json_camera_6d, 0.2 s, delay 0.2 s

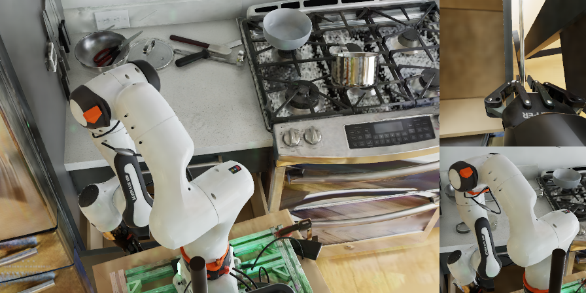R -254 345 1746, 31 61 73, 12 73 -67, 27. Camera 1381, 0 -62 -78
{"arm": {"position": [-0.254, 0.345, 1.746], "rotation": [0.944, -0.292, -0.156, 0.116, 0.734, -0.670], "gripper": 0.027}}

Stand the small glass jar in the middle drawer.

{"arm": {"position": [-0.259, 0.221, 1.699], "rotation": [0.964, -0.101, -0.246, -0.076, 0.781, -0.619], "gripper": 0.026}}
